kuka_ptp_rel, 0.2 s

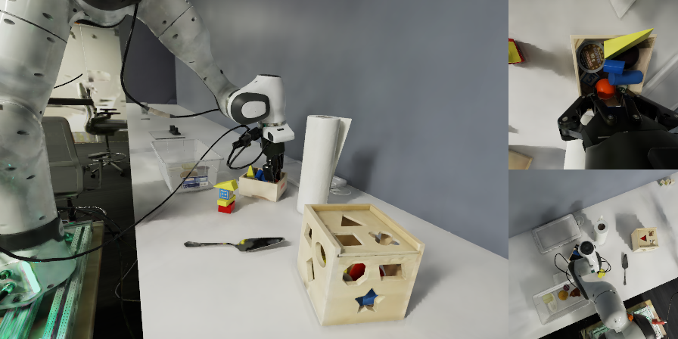R joints 17 20 -13 -116 12 146 46, 640 48 41, 17 4 -98, 75 65 16, 45. Camera 210 -636 350, 43 85 -31, 90 -44 5

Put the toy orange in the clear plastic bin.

PTP_REL {A1 0.26, A2 -3.30, A3 -0.63, A4 -1.40, A5 -1.22, A6 -1.91, A7 0.49}
GRIP(4.8)
